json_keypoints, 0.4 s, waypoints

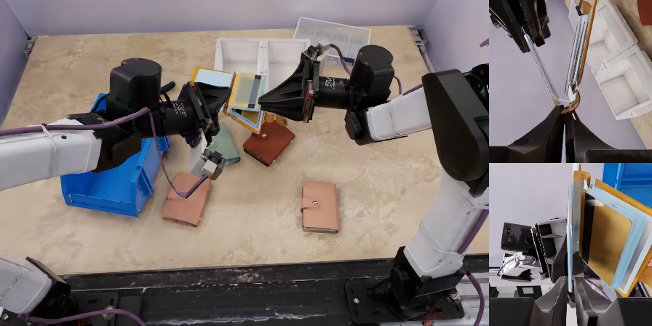R 324 -72 201, 18 98 0, -2 0 -100, 6. L 339 3 200, 39 -85 -36, 3 40 -92, 0. Camera -119 -15 702, 53 -2 -85, -4 -100 0
{"right": {"points": [302.6, -190.3, 201.7, 324.3, -72.2, 214.0, 323.7, -72.2, 188.3]}, "left": {"points": [292.1, 104.6, 243.4, 339.0, 6.8, 191.2, 338.4, -1.2, 209.5]}}

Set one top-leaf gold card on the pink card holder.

{"right": {"points": [302.6, -190.3, 201.4, 324.2, -72.2, 211.0, 323.8, -72.2, 191.0]}, "left": {"points": [291.3, 104.1, 250.4, 338.6, 5.6, 199.8, 337.5, -2.3, 218.2]}}
